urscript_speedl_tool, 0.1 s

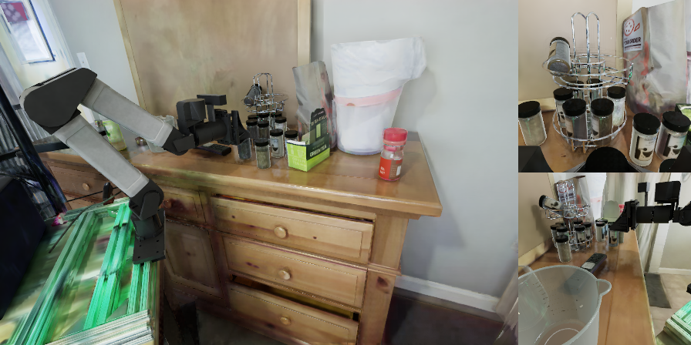R -82 264 782, 61 7 79, 79 -1 -61, 42. Camera 360, -4 46 89, 100 9 0

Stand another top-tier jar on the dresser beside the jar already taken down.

speedl(in_tool([-0.028, 0.001, 0.001, 0.00, 0.00, 0.00]), a=5)
rq_move(160)
